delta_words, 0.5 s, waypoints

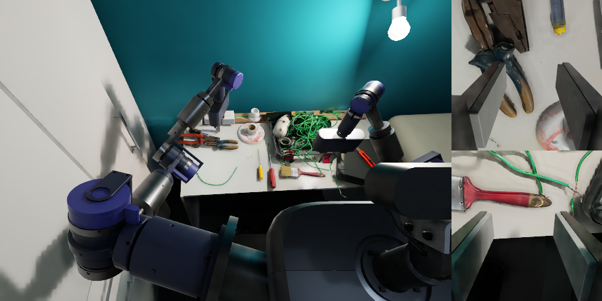R 406 819 516, 0 100 0, 100 0 -1, 40. L -28 849 716, 0 100 0, 32 0 95, 34. Camera 943, 0 83 56, 100 0 0

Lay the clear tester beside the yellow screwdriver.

R right 2 away 2 tipaway 0 close 1 L left 36 down 10 away 38 ccw 12 close 2
